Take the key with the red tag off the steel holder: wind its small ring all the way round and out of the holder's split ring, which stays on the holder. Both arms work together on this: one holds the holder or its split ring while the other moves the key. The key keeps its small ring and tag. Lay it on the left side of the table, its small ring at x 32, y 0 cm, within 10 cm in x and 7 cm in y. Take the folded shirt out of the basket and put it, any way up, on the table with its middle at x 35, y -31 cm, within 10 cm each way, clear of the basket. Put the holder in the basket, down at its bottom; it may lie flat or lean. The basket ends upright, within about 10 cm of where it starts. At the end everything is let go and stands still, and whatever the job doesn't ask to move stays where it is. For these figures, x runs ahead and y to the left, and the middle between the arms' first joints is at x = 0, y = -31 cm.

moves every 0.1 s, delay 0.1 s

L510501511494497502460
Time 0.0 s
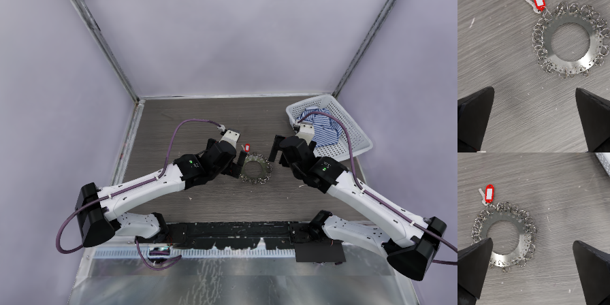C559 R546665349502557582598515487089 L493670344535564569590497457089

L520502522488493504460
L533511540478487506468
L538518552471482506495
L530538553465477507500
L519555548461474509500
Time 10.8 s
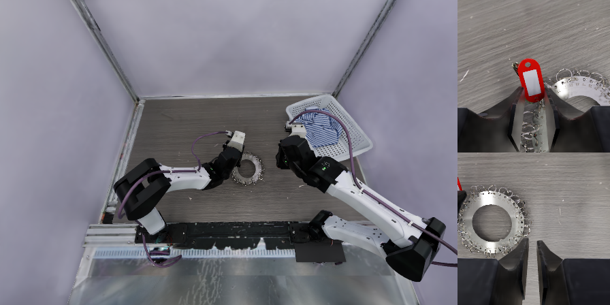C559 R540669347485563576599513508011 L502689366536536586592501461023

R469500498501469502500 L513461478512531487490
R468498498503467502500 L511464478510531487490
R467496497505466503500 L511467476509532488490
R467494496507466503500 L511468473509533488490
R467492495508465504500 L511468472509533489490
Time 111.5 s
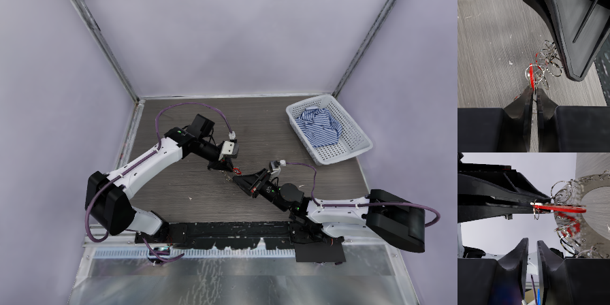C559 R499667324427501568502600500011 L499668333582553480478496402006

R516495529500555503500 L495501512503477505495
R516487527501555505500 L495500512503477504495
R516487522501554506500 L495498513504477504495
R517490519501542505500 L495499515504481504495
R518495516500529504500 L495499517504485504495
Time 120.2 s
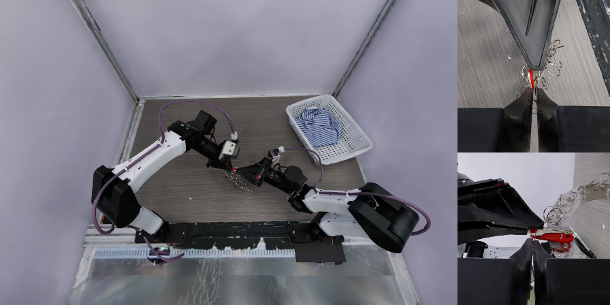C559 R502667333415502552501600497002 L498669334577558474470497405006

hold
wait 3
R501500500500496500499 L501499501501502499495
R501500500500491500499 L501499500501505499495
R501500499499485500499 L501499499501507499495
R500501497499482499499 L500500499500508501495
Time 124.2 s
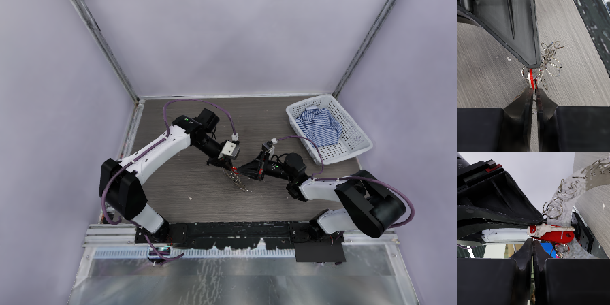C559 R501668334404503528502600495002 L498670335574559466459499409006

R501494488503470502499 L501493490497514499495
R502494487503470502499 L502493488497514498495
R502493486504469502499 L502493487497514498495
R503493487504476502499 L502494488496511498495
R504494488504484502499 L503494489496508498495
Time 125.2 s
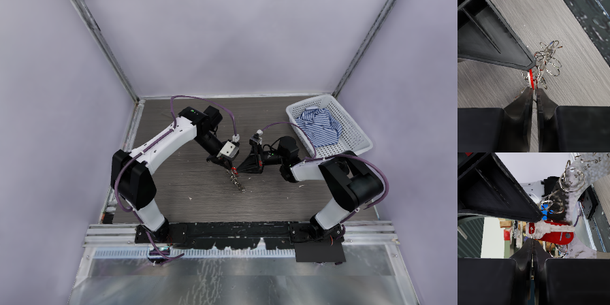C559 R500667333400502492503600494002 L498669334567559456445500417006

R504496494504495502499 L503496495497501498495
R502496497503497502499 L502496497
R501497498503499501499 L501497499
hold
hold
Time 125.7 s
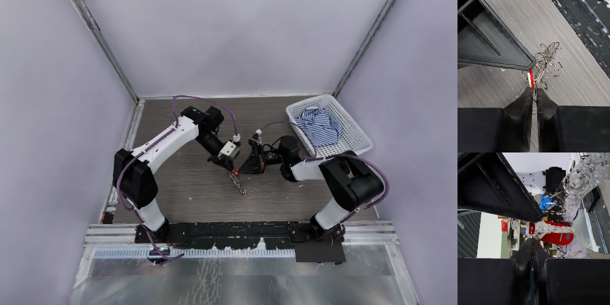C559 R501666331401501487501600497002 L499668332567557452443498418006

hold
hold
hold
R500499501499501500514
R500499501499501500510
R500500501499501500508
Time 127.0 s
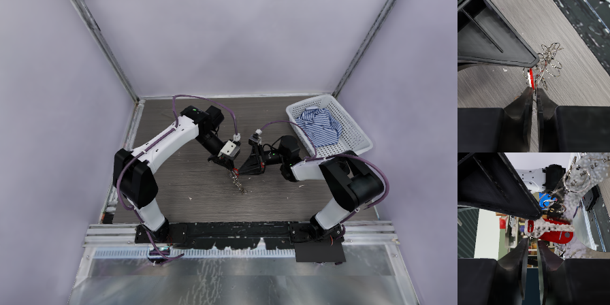C559 R502666331401501486501600499011 L500667332568557453443500418006

R508500497498534500500 L498502498
R503498502499539500500 L499502498
R499499507499542501500 L499502498
R498503510497544500500 L499502498
R501508514495546499500 L498502499
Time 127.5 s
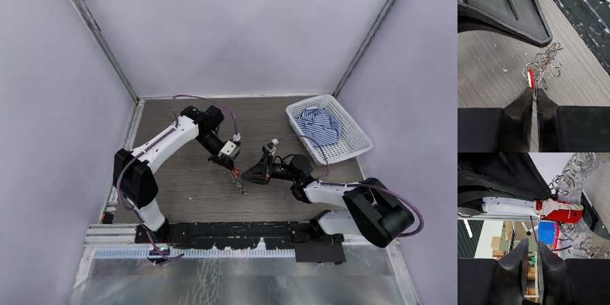C559 R504664325402499521499600502011 L500667332568557453443500418006

R503511518494549499500 L499502499
R506512521494551498500
R509516523493552498500
R512517525493554497500
R516516525495555497500
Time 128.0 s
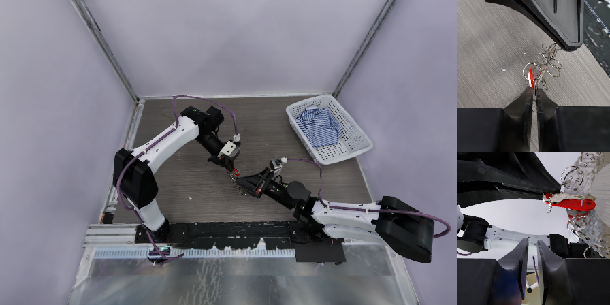C559 R501663321420497559498600502011 L499668332568557453443499418006

R517513525496545498500
R518501525499534501500
R517489524500523505500
R512489517500514505500
R505492510500508504500
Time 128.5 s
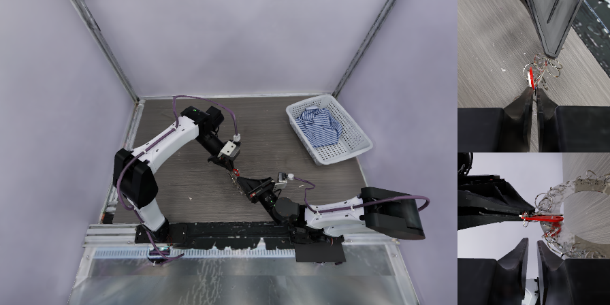C559 R504668325447503585504600499011 L499668332568557453443499418006

R502493506500505504500
R500495504500503503500
R499499502
R498503500
R498503499
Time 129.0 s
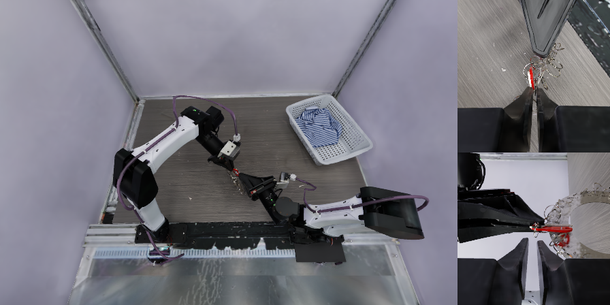C559 R505666327453500588500600500011 L499668332568557453443499418006

R498503499
hold
hold
hold
hold
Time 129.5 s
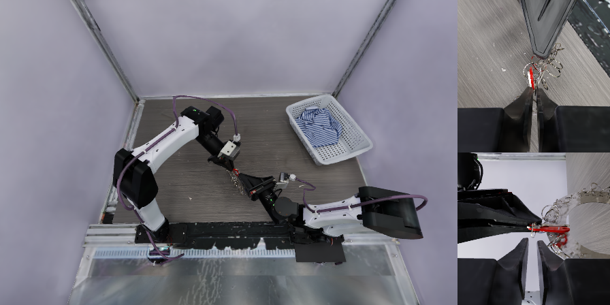C559 R505666327453501588501600499011 L499668332568557453443499418006

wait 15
R500499502
R501499504
R500499506
R498500507
R497500505
R497501503
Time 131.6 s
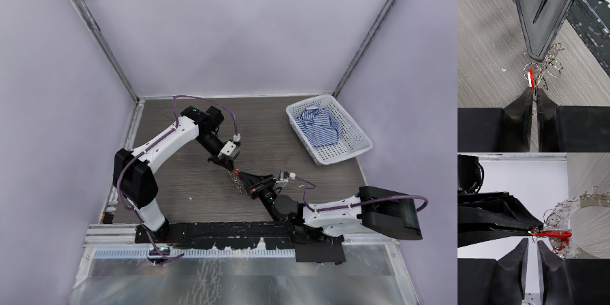C559 R505666329453501588500600500011 L499668332568557453443499418006

R499500502
hold
hold
hold
hold
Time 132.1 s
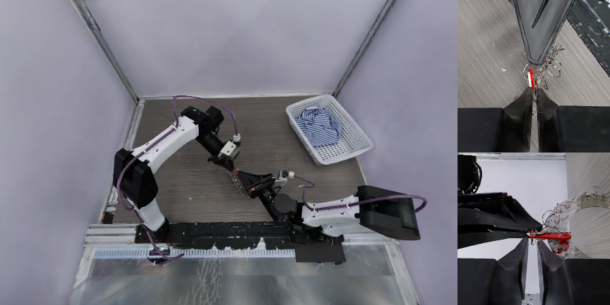C559 R504666330452501588501600499011 L499668332568557453443499418006

R500499501
R499499502
hold
hold
hold
R500502500
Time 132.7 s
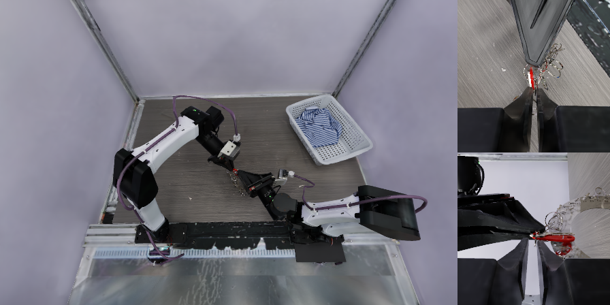C559 R504666330452501588500600500011 L499668332568557453443499418006

R500502500
hold
hold
R500502500499500500489
R500501500500500500489
R500500500500500500495
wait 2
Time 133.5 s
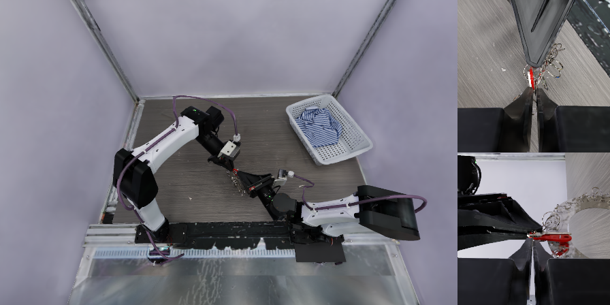C559 R504666330452501588501600499003 L499668332568557453443499418006

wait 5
R500499500500492500498 L500499499500501500495
R500499501500484500498 L500499499500502500495
R500499500500476501498 L500499499500503500495
R500500497500472501498 L501499496500505500495
R499500494500470501498 L501500494499506501495
R498502492500469500498 L500502492497506502495
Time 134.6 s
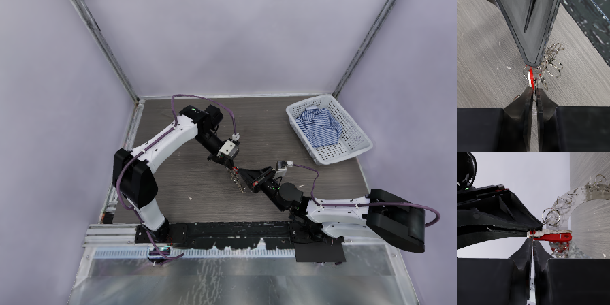C559 R504666333436502577501600499003 L499667334568557455443503418006

R497503490500468500498 L499503489495506503495
R496503488500467500498 L498502488494506503495
R495501488500467501498 L497501488494505504495
R494499488500467501498 L497499489495505503495
R495497488501467501498 L498497489496505503495
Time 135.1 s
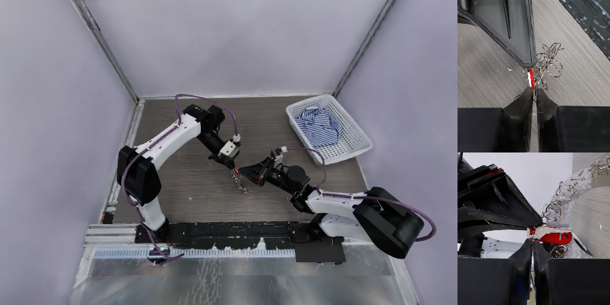C559 R504667333414503550501600497003 L500669334566557451439503421006

R495496488501467501498 L498497489496505503495
R496497489502468501498 L499498490496505502495
R497497488502468501498 L500499490496506502495
R498497489502468501498 L501499490497506501495
R499497490503469501498 L502499492498506501495
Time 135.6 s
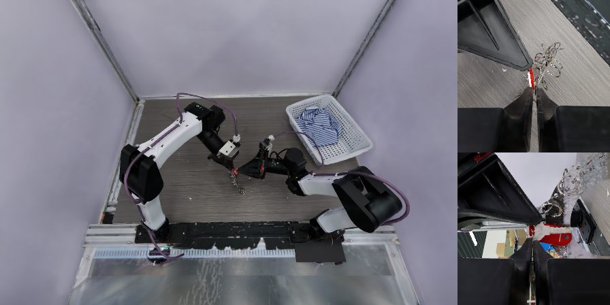C559 R502667333401503515502600495003 L499668333563558448436500423006

R499497491503469502498 L502500493498505500495
R499498492503470501498 L503501494499505500495
R501499493502478501498 L503502495499504500495
R502499494503487501498 L504502496499504500495
R503498495503494501498 L504502497
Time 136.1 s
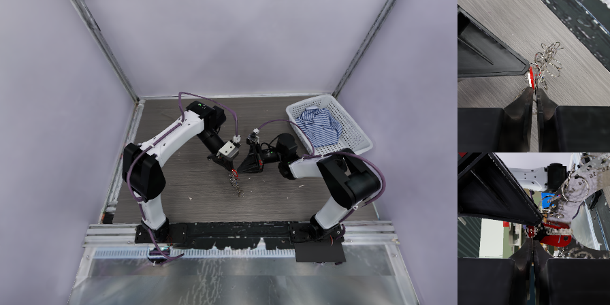C559 R501666331402501482502600495002 L499667331560557444433499426006

R501498498503498501498 L503502499
L501502502
R499498502 L500502503
R499498502 L500502503
R499498502 L500502503
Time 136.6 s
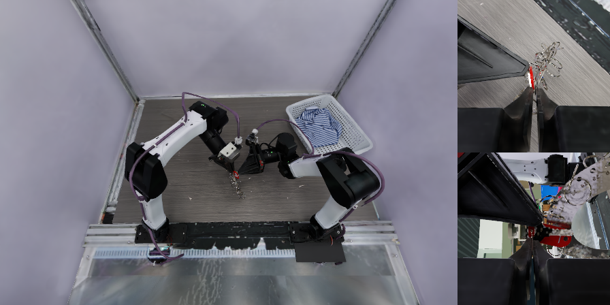C559 R501666330402501478502600496002 L500668330559557442431498428006

R499498502 L500501503
R499498502 L500501503
R500498502 L500501503
R500498501 L500501503
R500497501 L500501503
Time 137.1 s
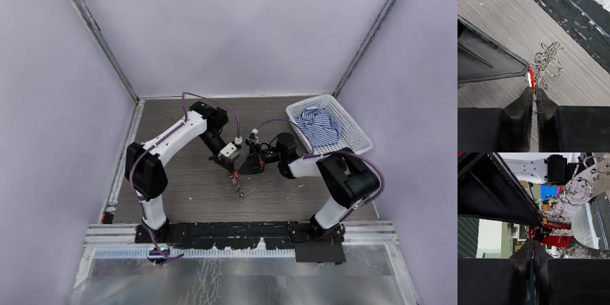C559 R501666330402501478502600497002 L500668330559556442431498428006

R500498501 L500501502
R499498501 L500501502
R499498501 L500501502
R499498501 L500501502
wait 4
R500499500500500500514
R500499500500500500509
R500499500500500500507
R500502499
R500502499
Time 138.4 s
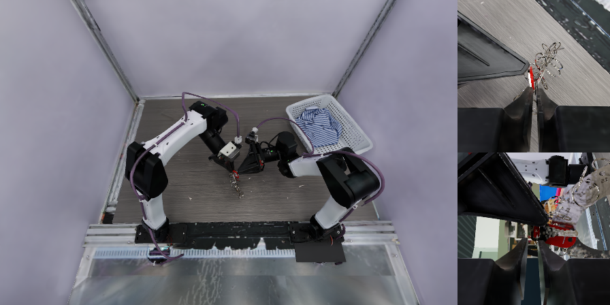C559 R501665331403500478500600499013 L499668330559556442431498428006

R500502499
R503502499
R506502500
R508502499498511499500
R510502497498522499500
R509502494498532500500
R508501493498536500500 L499499497
R505502494498536500500 L498500498
